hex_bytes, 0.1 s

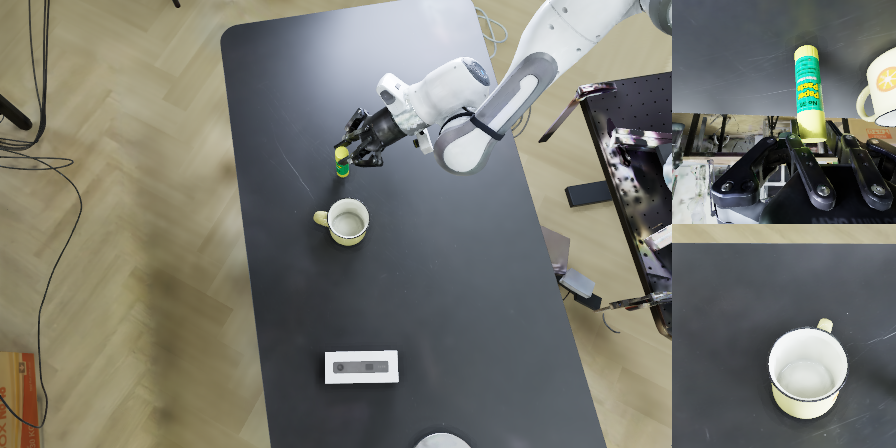R 7 1060 486, -72 67 -17, 24 0 -97, 30. Camera 1174, -1 96 29, 100 1 0

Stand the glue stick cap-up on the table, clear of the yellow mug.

7FD7FB8048037F6800FFF
